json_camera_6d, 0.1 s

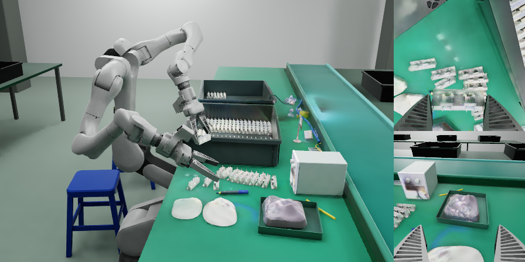R 72 149 1411, 87 47 15, -2 34 -94, 119. L 29 30 1754, 36 93 3, 62 -26 74, 91. Camera 818, 0 -94 -34
{"right": {"position": [0.072, 0.149, 1.411], "rotation": [0.498, -0.813, -0.301, -0.018, 0.337, -0.941], "gripper": 0.119}, "left": {"position": [0.029, 0.030, 1.754], "rotation": [-0.697, 0.243, 0.675, 0.622, -0.263, 0.737], "gripper": 0.091}}

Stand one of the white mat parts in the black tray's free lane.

{"right": {"position": [0.072, 0.149, 1.411], "rotation": [0.497, -0.814, -0.302, -0.018, 0.337, -0.941], "gripper": 0.119}, "left": {"position": [0.078, 0.001, 1.797], "rotation": [-0.734, 0.270, 0.623, 0.558, -0.284, 0.780], "gripper": 0.086}}
